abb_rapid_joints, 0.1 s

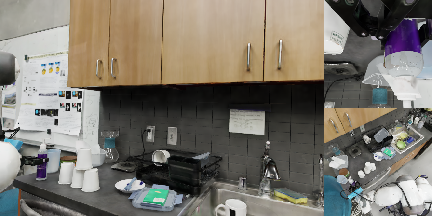R joints 58 29 -2 -117 -112 112 -31, 541 447 104, 99 -7 -11, 7 100 0, 47. Camera -173 -529 381, 91 41 1, 41 -91 3
MoveAbsJ [57.6,29.2,-1.6,-117.2,-111.9,111.6,-31.2], vmax, fine, tool0;
g_MoveTo 47.2;

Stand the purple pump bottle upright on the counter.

MoveAbsJ [57.9,30.6,-1.8,-116.1,-112.7,110.5,-30.2], vmax, fine, tool0;
g_MoveTo 7.2;
